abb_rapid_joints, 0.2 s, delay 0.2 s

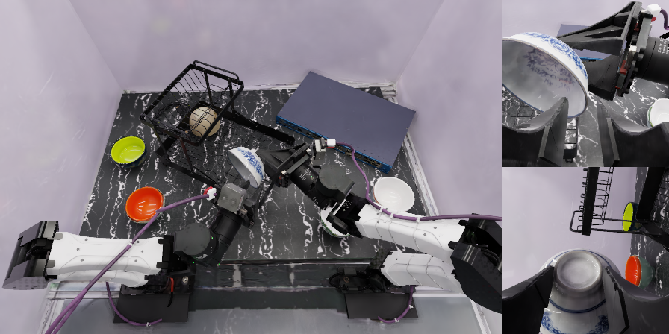R joints 49 70 29 42 9 85, 254 6 258, 76 65 1, 7 -6 -100, 49. L joints -85 56 26 39 -56 5, 166 33 265, 87 -48 9, -48 -87 5, 30. Camera -126 25 850, 51 2 -86, 0 -100 -2
T_ROB_R: MoveAbsJ [48.9,69.6,28.6,41.6,8.9,85.4], vmax, fine, tool0;
T_ROB_R: g_MoveTo 49.2;
T_ROB_L: MoveAbsJ [-85.0,55.9,26.1,39.5,-55.6,5.0], vmax, fine, tool0;
T_ROB_L: g_MoveTo 29.7;

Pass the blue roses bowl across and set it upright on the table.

T_ROB_R: MoveAbsJ [48.8,69.6,28.8,41.1,8.6,85.2], vmax, fine, tool0;
T_ROB_R: g_MoveTo 31.2;
T_ROB_L: MoveAbsJ [-79.2,60.9,26.5,42.5,-48.0,4.8], vmax, fine, tool0;
T_ROB_L: g_MoveTo 24.1;
